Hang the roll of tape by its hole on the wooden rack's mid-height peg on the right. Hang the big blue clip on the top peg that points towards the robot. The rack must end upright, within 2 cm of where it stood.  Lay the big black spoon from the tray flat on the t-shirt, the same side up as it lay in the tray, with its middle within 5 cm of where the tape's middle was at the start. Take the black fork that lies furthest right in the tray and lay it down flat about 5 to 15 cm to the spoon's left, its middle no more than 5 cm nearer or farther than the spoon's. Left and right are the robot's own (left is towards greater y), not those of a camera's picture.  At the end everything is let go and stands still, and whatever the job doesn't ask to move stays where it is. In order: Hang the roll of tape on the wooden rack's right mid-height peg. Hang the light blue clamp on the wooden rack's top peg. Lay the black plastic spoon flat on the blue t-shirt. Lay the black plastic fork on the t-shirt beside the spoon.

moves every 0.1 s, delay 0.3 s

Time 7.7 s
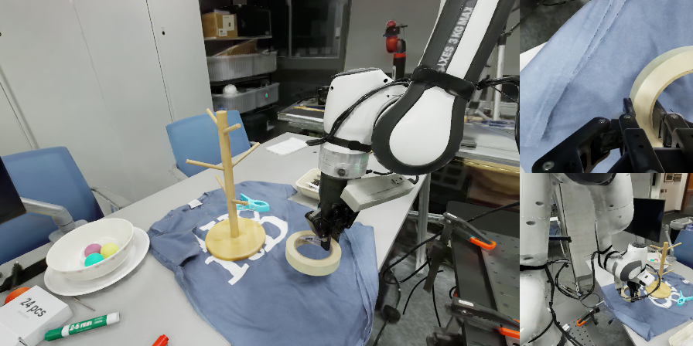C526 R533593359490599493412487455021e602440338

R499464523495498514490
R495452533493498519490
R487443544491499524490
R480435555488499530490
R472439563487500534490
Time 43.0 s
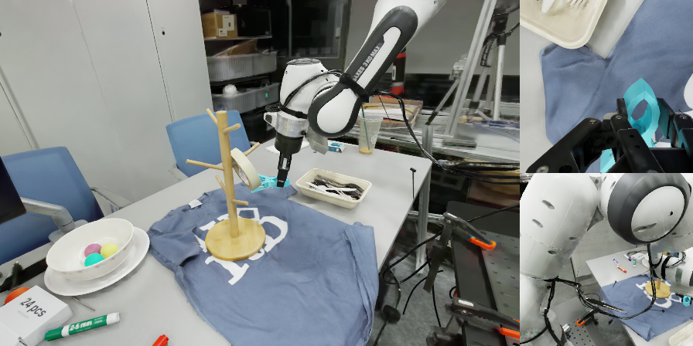C526 R516593421488597519490518402034e601457365

R521462469521473486490
R516462469521474486490
R512461469522474486490
R507460469522474487490
R503460468522474487490
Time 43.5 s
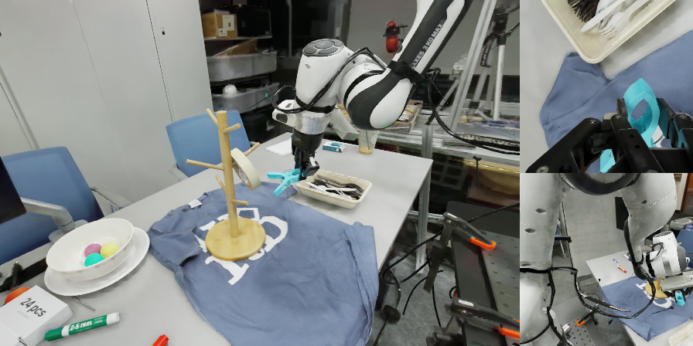C526 R526581410496592540532539414034e604443349

R498459467521474487490
R494459465521474487490
R488457463521472487490
R484457462521472486490
R479456460521471486490
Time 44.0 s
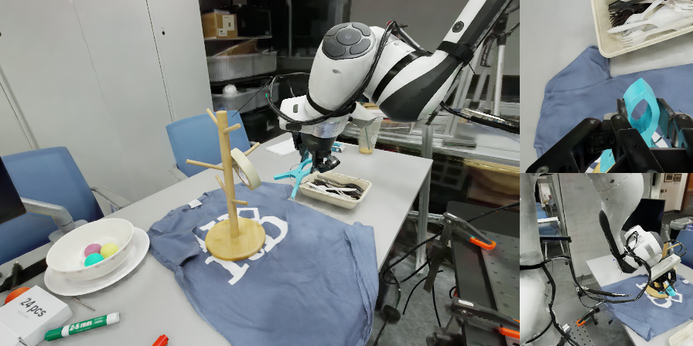C526 R528569398497580561566547441034e608435333

R475455459521471486490
R470455458521471486490
R466454457521471486490
R462454455520470486490
R458454453520470486490
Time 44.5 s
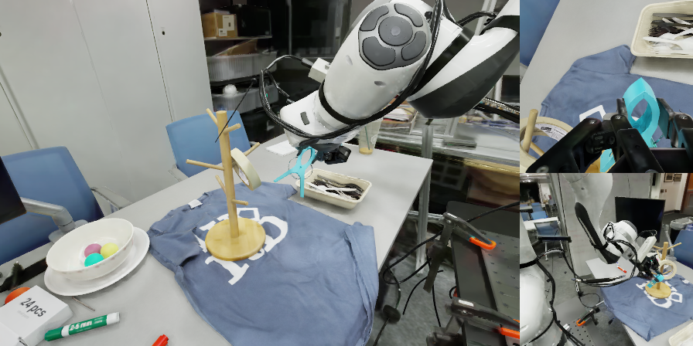C526 R522555383488564576589541480034e614431321

R456454452520470487490
R455454451520470487490
R451455454520470487490
R448456456520471486490
R447469477515476490490
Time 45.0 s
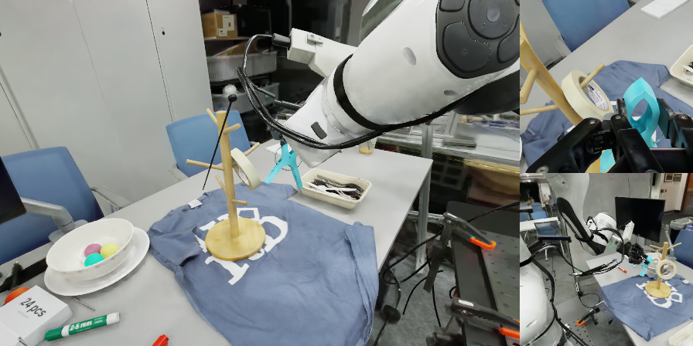C526 R510539365471548582595521522034e619430313

R447482497511482493490
R456495510506488496490
R463505514502493498490
R470509509499495500490
R474508502498496501490
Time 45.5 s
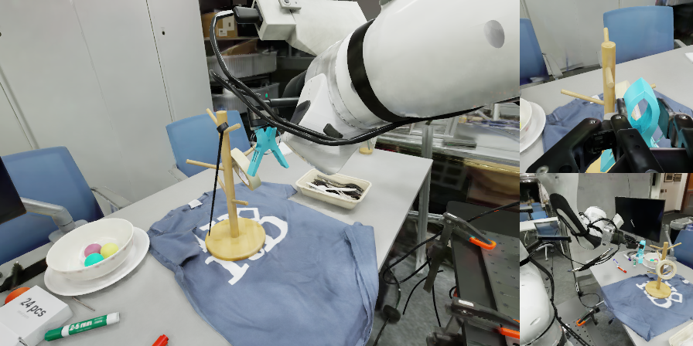C526 R498528358456537582588500548034e620430310

R477505497498496501490
R479503495498496502490
R480501495498496502490
R480501496498496502490
R483503496497497502490
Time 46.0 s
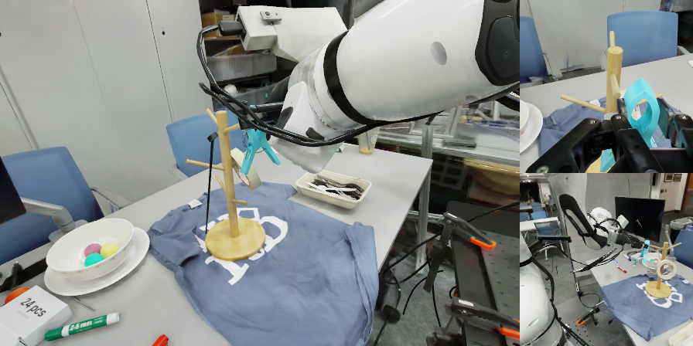C526 R496529362456537582587498549034e616430313

R487504496497498501490
R493504498
R497503499
hold
R502499500
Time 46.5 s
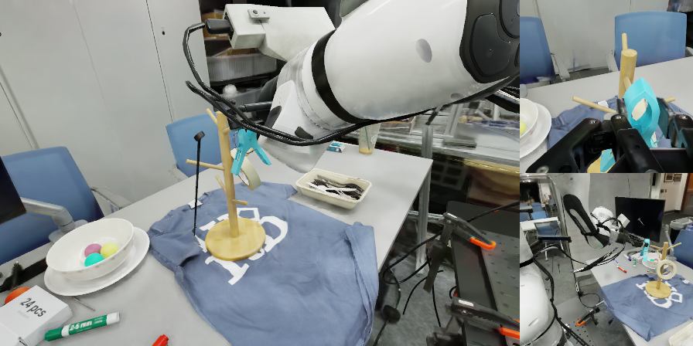C526 R491530361453537580586499551034e614431314

R502498500
R502498500
R502498500
R502498500
R502498500
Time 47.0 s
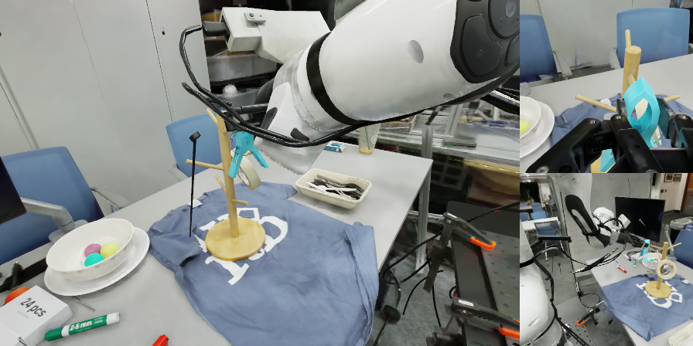C526 R490530361452538579586500551034e613431315

R502498500
R502498500
R502498500
R502498500
R502499500
R503500499
R503500499
R502501499
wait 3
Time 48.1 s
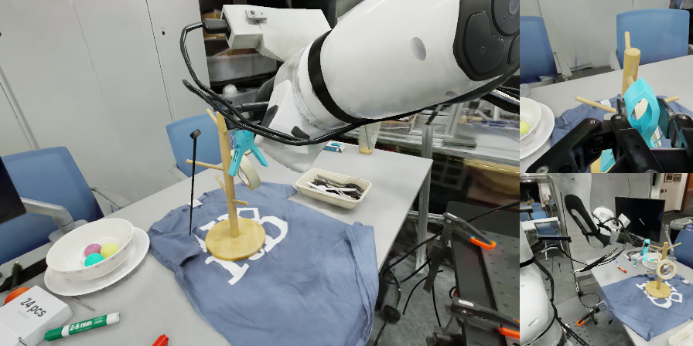C526 R490530361452538579586500551034e614431315

hold
R499501501
R497502503
R496503505
R494504507
R493505509
R492506509
R490508510
R489509510
R489509508
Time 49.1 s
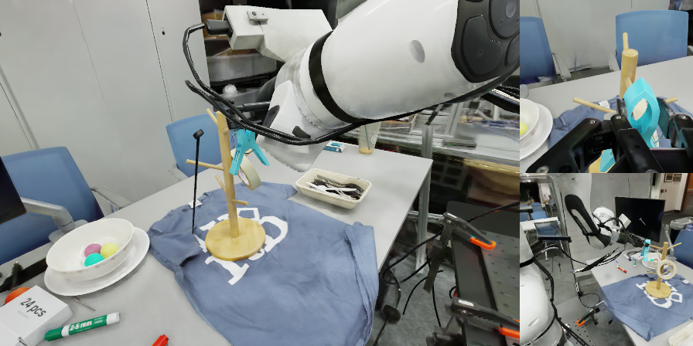C526 R491530362453537580586499551034e614431315

R489508506
R489506505
R489505504
R491505504
R493504502
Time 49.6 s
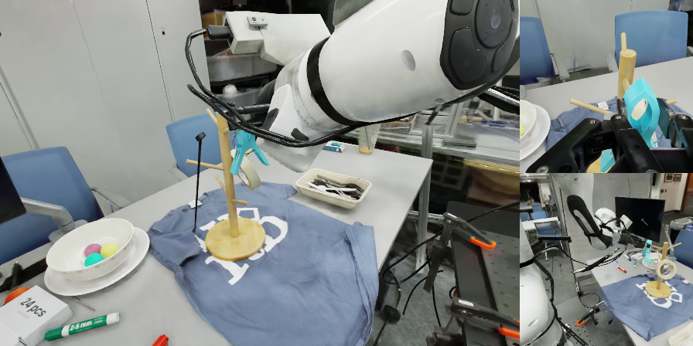C526 R490531364453537580586499551034e612431316

R496503501
hold
hold
R501498499
R502498499
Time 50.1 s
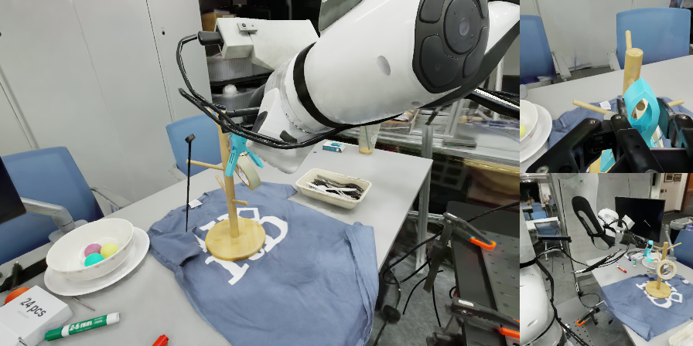C526 R488532365453538579586500551034e610432318

R502498499
R502498499
R502498500
R502498500
R503498500
R502498500
R502498500
R502498500
R503499500
R503499500
R503500500
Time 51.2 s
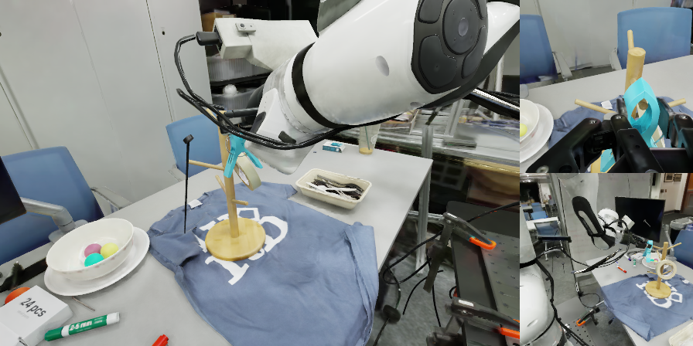C526 R487532365452538579586500551034e610432318

R502500500
hold
hold
hold
hold
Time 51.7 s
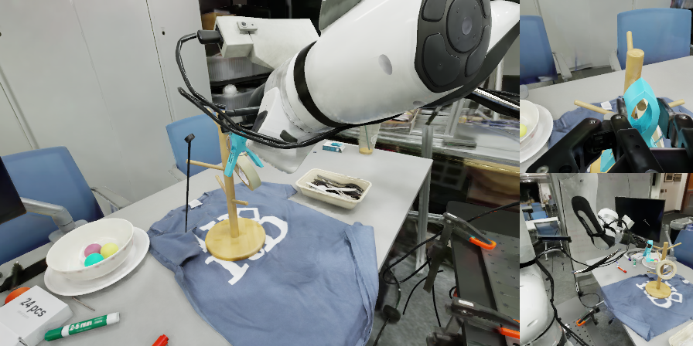C526 R488532365452538579586500552034e610432318

R498502504
R496503507
R493506513
R488509517
R484513519
R480516521
R480518519
R480519518
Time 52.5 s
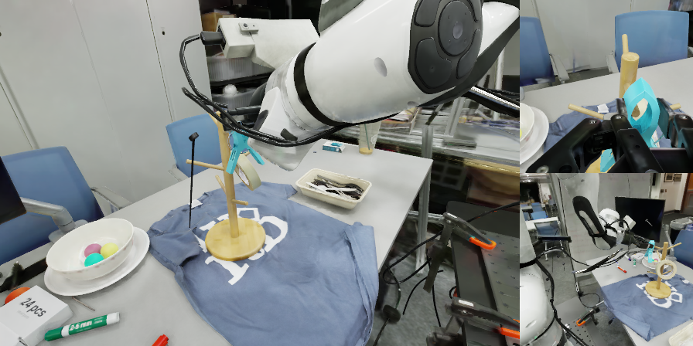C526 R488532368453537580586499551034e609432319

R483517514
R484515510
R486512507
R488509504
R489507503
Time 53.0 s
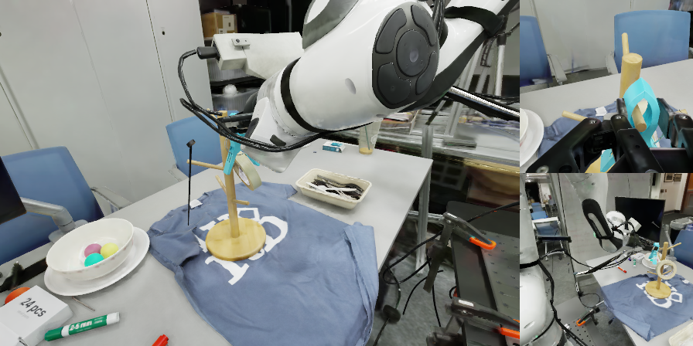C526 R485536374453537580586499551034e606434322

R490506503
R490506503
R490506503
R491506502
R493506501
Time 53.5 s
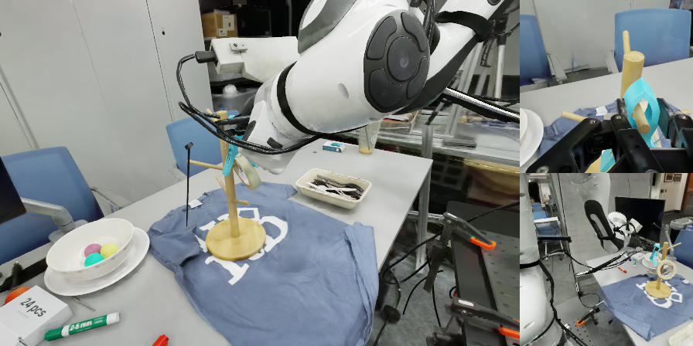C526 R484536374453537580586499551034e604435324

R495504499
R497501498
R499499498
R501498498
R501498498
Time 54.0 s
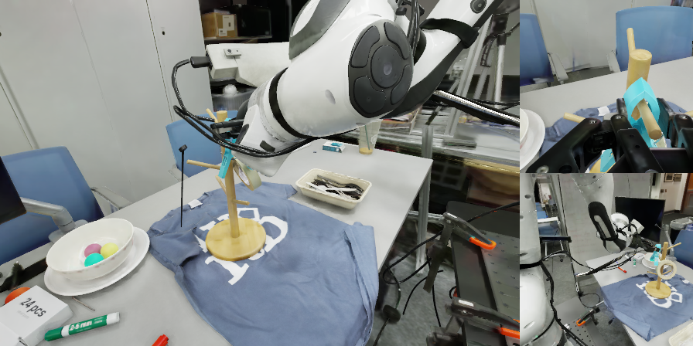C526 R482538375453538580586500551034e602436325

R501498498
R501498499
R502498499
R502498499
R502498499
R502498499
R502498500
R502499500
R502499500
R503500500
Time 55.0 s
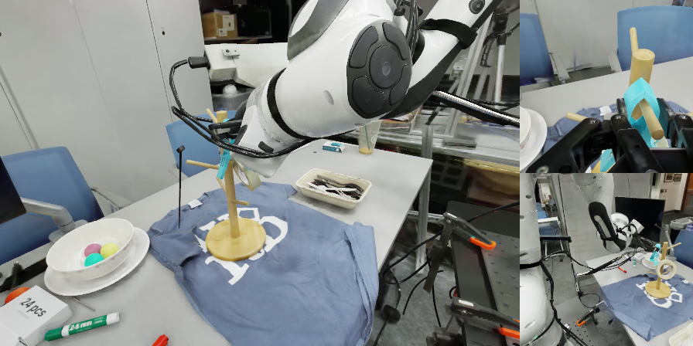C526 R482538375452538579586500551034e602436325

R503501500
R503501500
R502501501
hold
hold
hold
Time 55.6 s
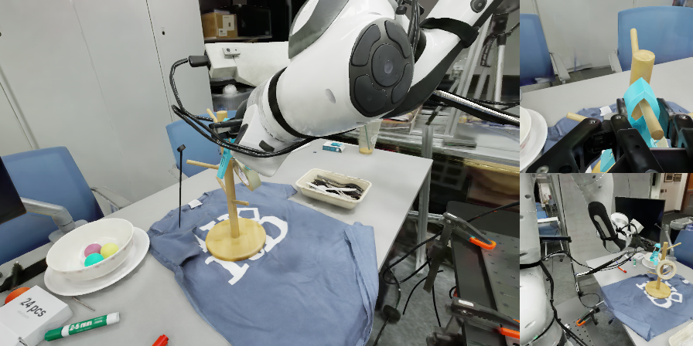C526 R482538374452538579586500552034e602436325

R501500501500500500521
R501500500500500500521
R501499500500500500521
R500499500500500500513
hold
hold
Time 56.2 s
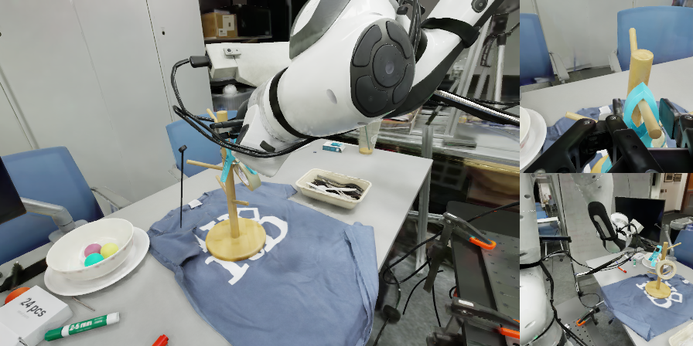C526 R482538375452538579586500552050e602436325

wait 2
R507496488
R515490476
R531480460499504502500
R546471449498507504500
R555471466495516509500
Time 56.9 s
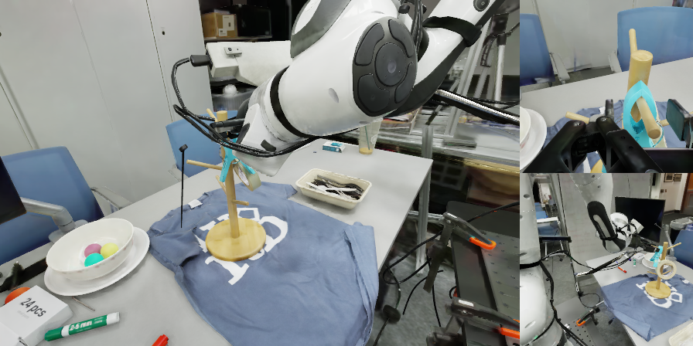C526 R483537373452538579585500552055e605435322

R562474488493524513500
R558487514492530515500
R551500528490532515500
R543513534489533515500
R537521538488533515500
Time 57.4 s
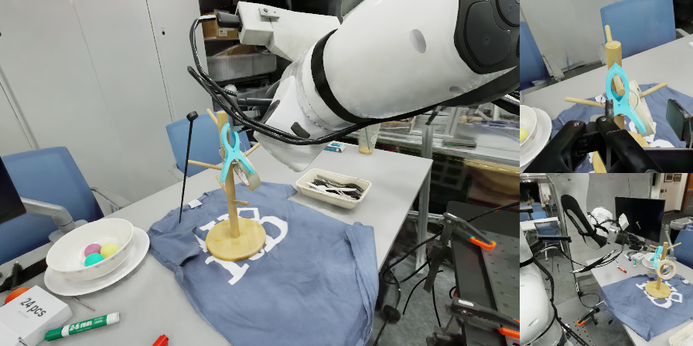C526 R499530362463541583593514534055e615431314

R534525540488533515500
R531529539487533515500
R527532539487534515500
R524532539487534515500
R521534539486534515500
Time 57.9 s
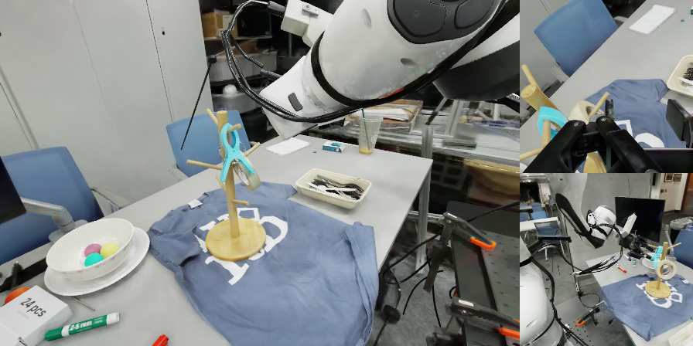C526 R515535375487549586593537493055e618430314

R520535539486534515500
R519536538486533515500
R518538538485532516500
R517539538485532516500
R517539538485532516500
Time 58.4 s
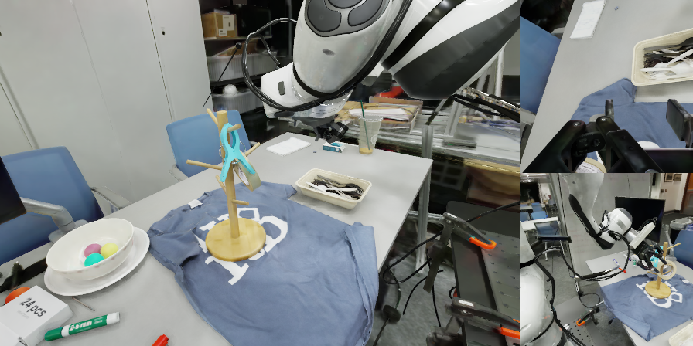C526 R527545390510562578570551450055e614431321

R516539538485532516500
R515540537485532516500
R515540537485532516500
R515541538485531516500
R515541538485531516500
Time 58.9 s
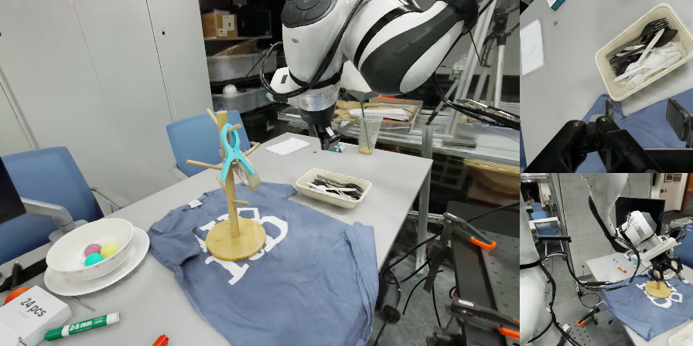C526 R538557406523579556527550418055e611434332

R515541538485531516500
R515541538485531516500
R515541538485531517500
R514541538485531517500
R514541539484531516500
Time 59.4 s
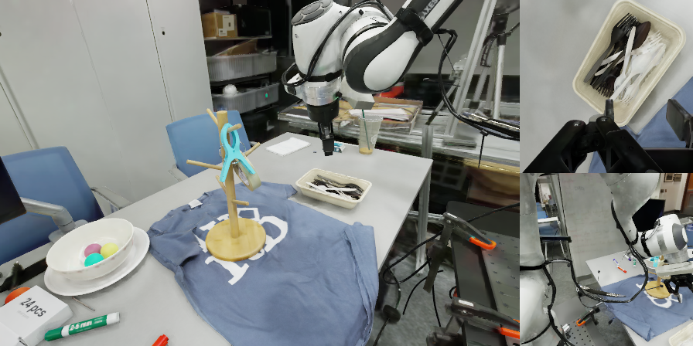C526 R547569421522592532481536409055e610438343

R514545539484530516500e497529547
R513548540484529517500e499533550
R509553534486524514500
R506557529488519512500
R499552518491511508500
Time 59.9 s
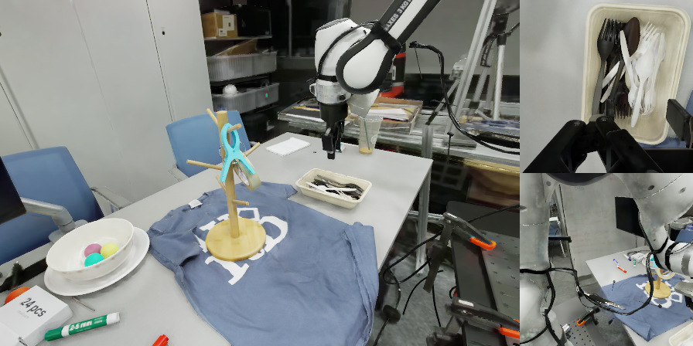C526 R556579434510599511441515421055e611444355

R493546509493505505500
R490532503495501503500
R488520500496499502500
R490512499497498501500
R491509499497498501500
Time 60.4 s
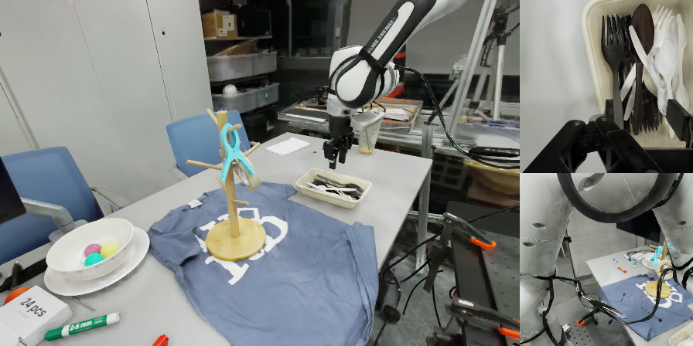C526 R560594442501600502426503432055e612452366

R492508497497498501500
R492509497497498501500
R493509497497498501500
R496507498497498500500
R499505499
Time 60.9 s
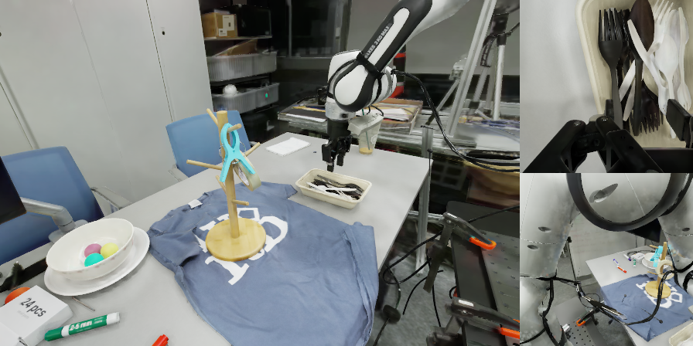C526 R558595442500600502426501432054e611454368

hold
R502499499
R502497499
R502497499
R502498499
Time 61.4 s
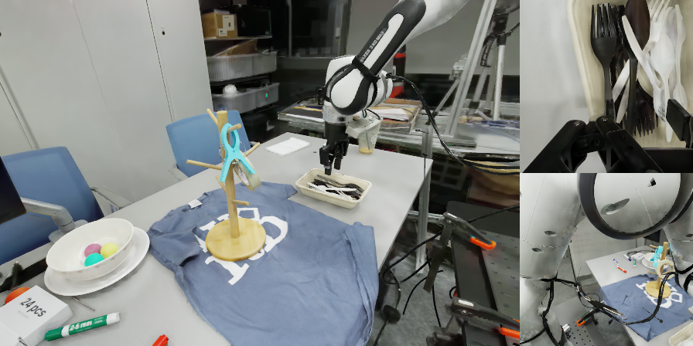C526 R557598442500600500428500431054e610456370

R502498499
R501498499
R501498499
R501498499
R501498499
R501498499
R501498499
R501498499
R501499498
R501499498
R501500498
R501500498
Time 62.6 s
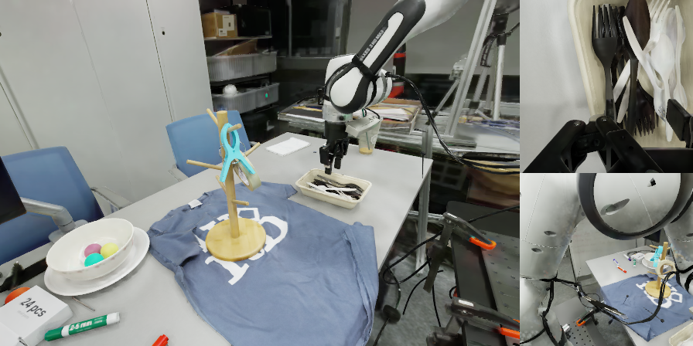C526 R557597442500600499428500431054e611456370

R501500498
hold
hold
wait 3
R499511501501500500462
R499520501501500500462
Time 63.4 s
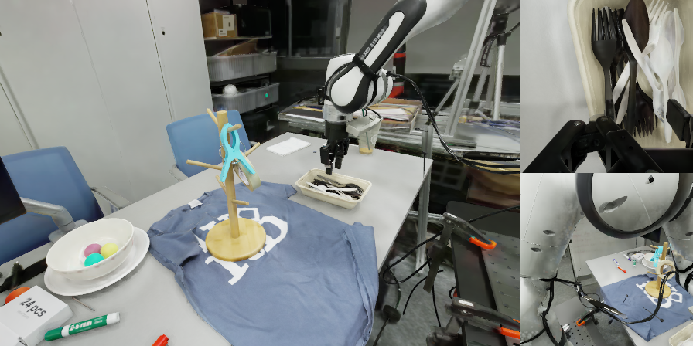C526 R558597441500600499428500431054e611456369

R498526502501500500466
R497527504501500501476
R496527506502500501486
R496525508
R496522509
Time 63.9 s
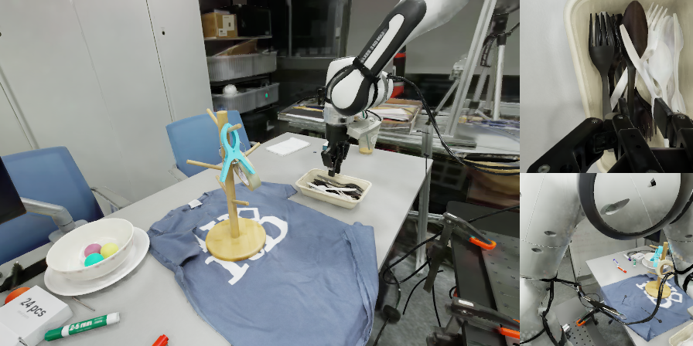C526 R558600439500600498428499431021e610457370

R497520510
R496519511
R496519511
R496519512503499499500
R495517512503499499500
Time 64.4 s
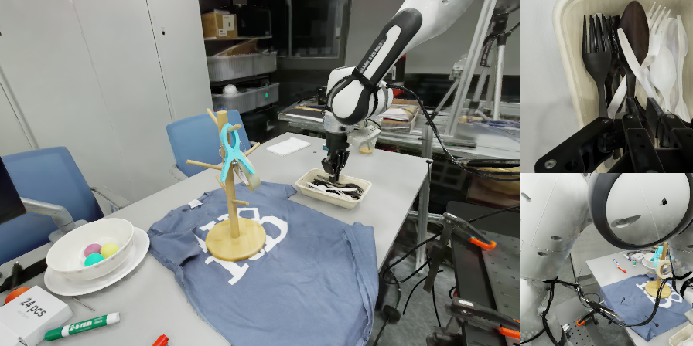C526 R558605438499600497427498431017e610459372

R495514513503499499500
R495512513503499499500
R495510513503499499500
R496510512503499499500
R496510512503499499500
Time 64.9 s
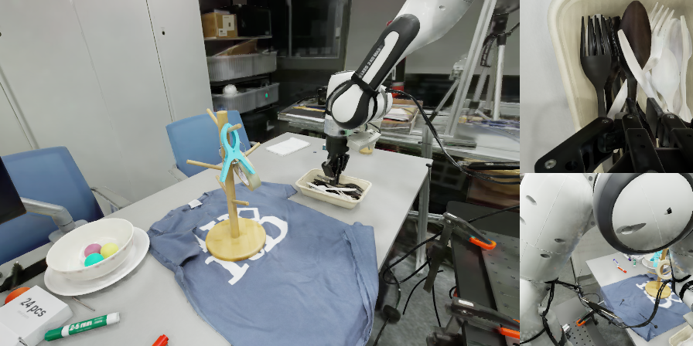C526 R558608438499600497427497431017e609461373

R496510510503499500500
R497508507
R498504504
hold
R500498501
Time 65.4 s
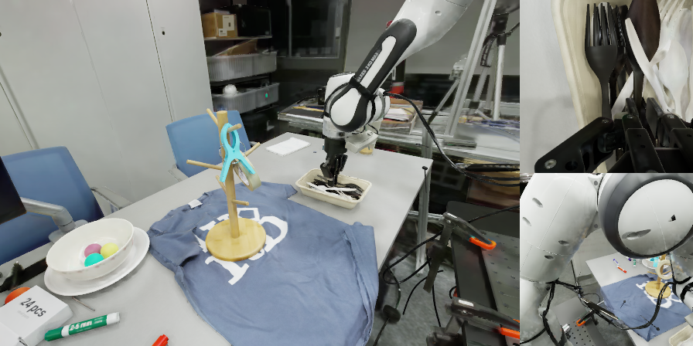C526 R557610441500600499429499430017e608463374

R500497499
R501497498
R501498498
R501498498
R501498498
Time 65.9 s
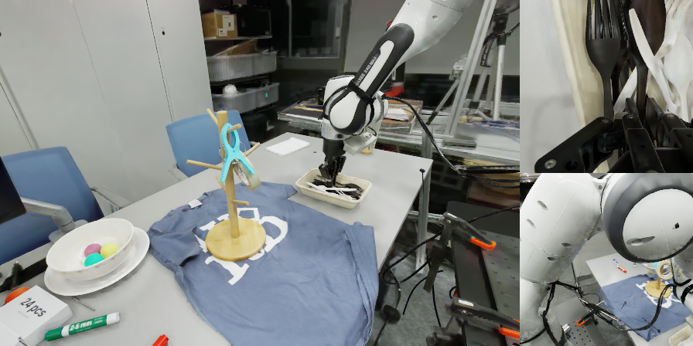C526 R557611442500600500428500430017e607464375

R501498498
R501498498
R501498498
R501498498
R501498498
R501498498
R502498498
R501499498
R501499498
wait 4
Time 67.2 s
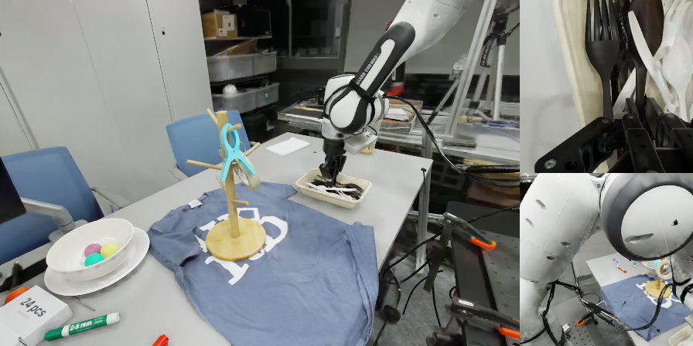C526 R557610441500600500428500430017e608463375

R500501500500501500484
R500501500500501500484
R500501501500500500487
R500500501500500500493
R500501501500500500493
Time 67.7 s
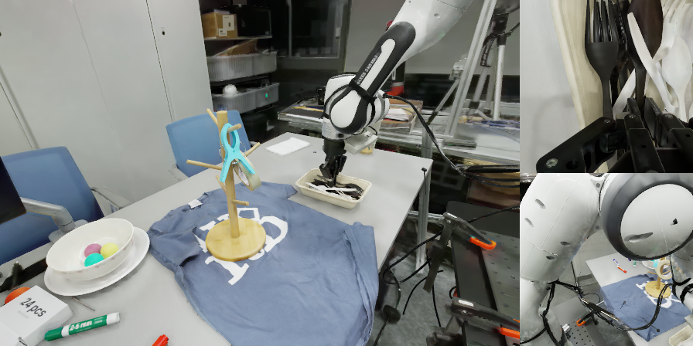C526 R557610441500600500428500431008e608463375

R500500501500500500493
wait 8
R499497501503500503493
R499493501506500506493
R498486502509500510493
R499480501512500513493
R493479506509499510493
R488480511505499506493
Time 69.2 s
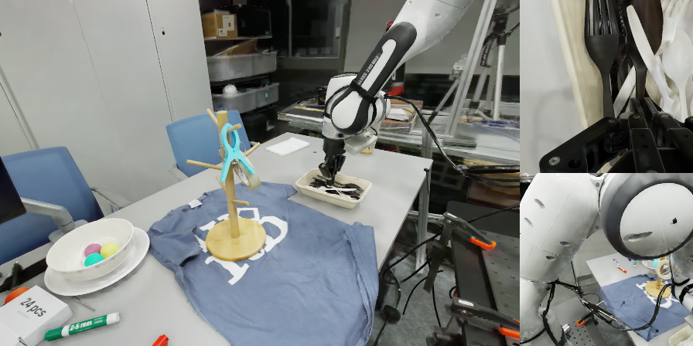C526 R556609443495600505428500431008e608462374

R480480517502498503493
R474480522
R471471518
R471462512498497500493
R472468482497489497493
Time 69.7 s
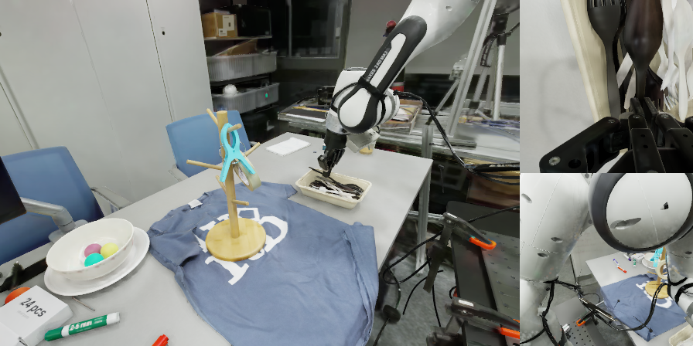C526 R551602448486598515427500431008e610459372

R473475453497482496493
R477488428497475494493
R483498413498471492493
R488502407498469492493
R491503407499468492493
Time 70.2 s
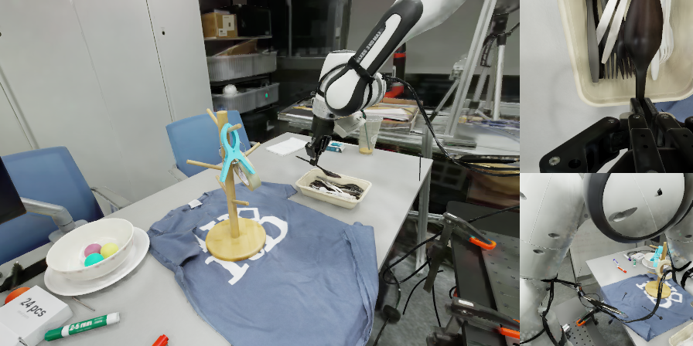C526 R539591443485598512437500422008e609456368

R492501409500468493493
R491500412500468493493
R490499413500468494493
R489499414501468494493
R489500415501468494493
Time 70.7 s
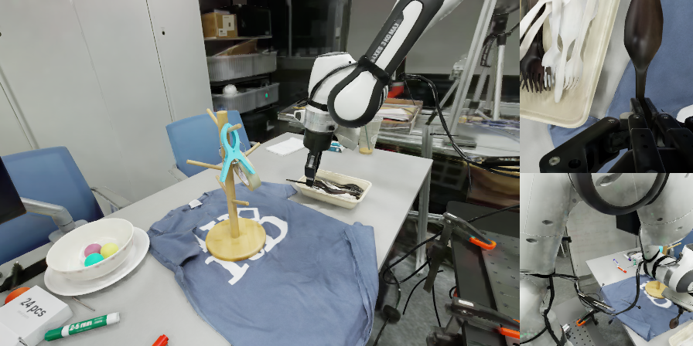C526 R532594409492600505471503404008e605449359

R489500416501467494493
R488500417500467494493
R489500418500468493493
R490505422501469493493
R490510426501470493493
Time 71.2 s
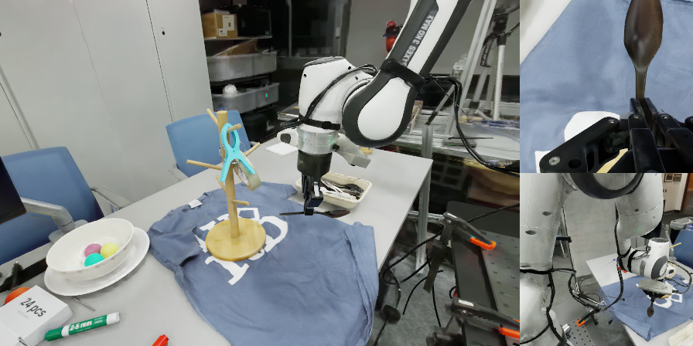C526 R524596375496600503511503401008e601446350

R494527448501478494493
R496544469500485496493
R498549489500493497493
R496548500499497499493e466532512
R492537502
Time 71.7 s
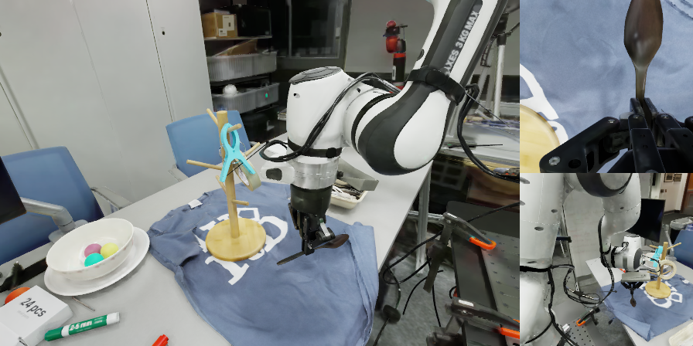C526 R521600349503600504543502410008e594447345

R490527502
R489516500
R490509500
R491506500
R492504500
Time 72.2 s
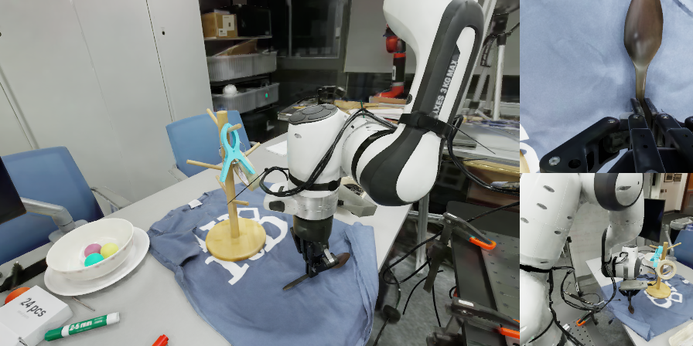C526 R523612348504600503545501411008e586453346

R492505500
R493505500
R494505500
R496504500
R497503500
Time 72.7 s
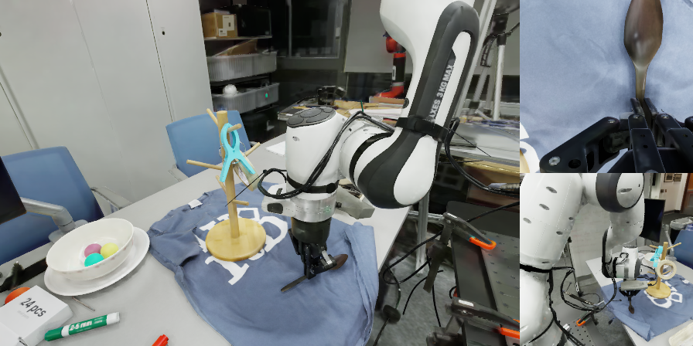C526 R521613349504600503545501411008e585454347

hold
hold
hold
hold
hold
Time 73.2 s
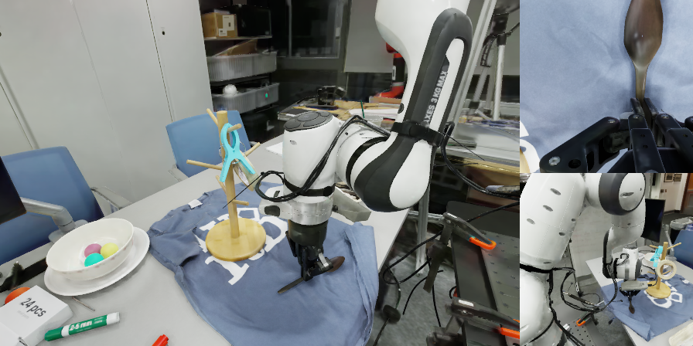C526 R520614348503600503545501411008e584456347

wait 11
R501498500500500500514
R501498500500500500509
R501498500500500500508
R501498500
R501498500
R502499499
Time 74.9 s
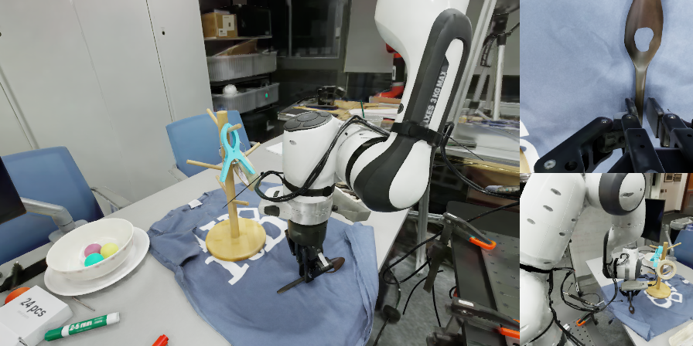C526 R520614349503600503545501411016e584456347

R502499499
R502500499
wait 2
R501486500
R501472501
R509458518501506500500
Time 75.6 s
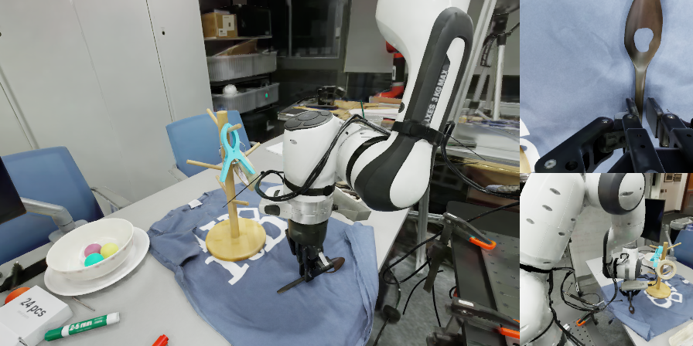C526 R520613348503600503545501411016e586454347

R520449535503512500500
R532458556504517500500
R541470567505521501500
R545482572505523501500
R543489572505526502500
